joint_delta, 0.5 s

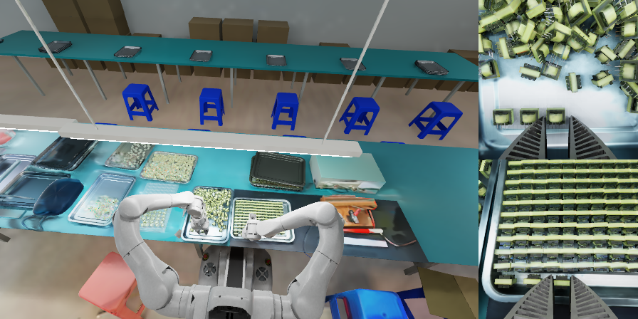R joints 33 -31 -138 -136 164 17 -53, 416 -73 36, 31 1 -95, 1 -100 -1, 22. L joints -37 47 148 -111 -164 31 45, 411 219 15, 0 -1 -100, 0 -100 1, 32. Camera -93 -12 1260, 68 3 -74, 7 -100 3

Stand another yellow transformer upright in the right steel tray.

R505503495503503493506515 L501499499502500499500486
